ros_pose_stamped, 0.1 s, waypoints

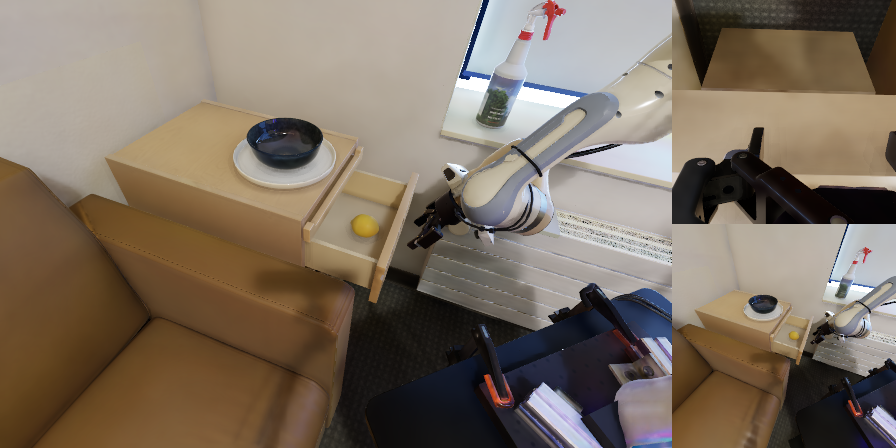R 533 4 -117, 28 39 -87, -77 64 4, 89. Camera 58 423 487, 66 -27 -70, -33 -94 6
pose: {position: {x: 0.5332, y: 0.0043, z: -0.1169}, orientation: {x: -0.407, y: 0.878, z: 0.123, w: 0.219}}
gripper: {position: 0.0889}

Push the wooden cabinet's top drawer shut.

pose: {position: {x: 0.6068, y: 0.0633, z: -0.1269}, orientation: {x: -0.404, y: 0.877, z: 0.112, w: 0.234}}
gripper: {position: 0.0893}
